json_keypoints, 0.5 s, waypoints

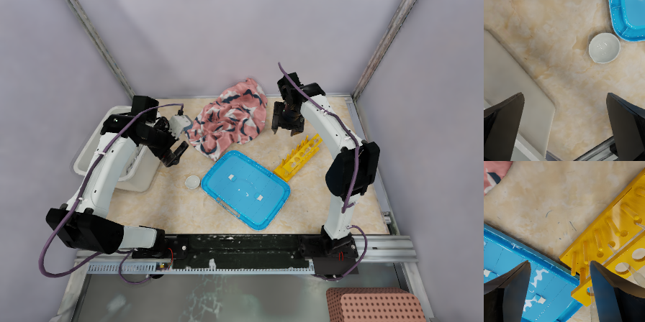R 404 -166 171, 38 4 -93, -11 -99 -8, 60. L 293 252 211, 37 -24 -90, -75 -65 -13, 85. Camera -107 -23 859, 48 3 -87, 0 -100 -3
{"right": {"points": [358.8, -169.8, 282.5, 408.5, -126.0, 174.8, 399.5, -205.2, 168.1]}, "left": {"points": [249.2, 280.6, 318.9, 253.8, 217.7, 204.0, 332.9, 285.6, 218.2]}}

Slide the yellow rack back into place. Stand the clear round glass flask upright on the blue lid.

{"right": {"points": [379.4, -212.2, 305.4, 441.2, -194.3, 196.4, 406.2, -266.6, 194.3]}, "left": {"points": [238.2, 246.0, 253.4, 235.9, 187.8, 135.9, 326.3, 239.0, 156.6]}}
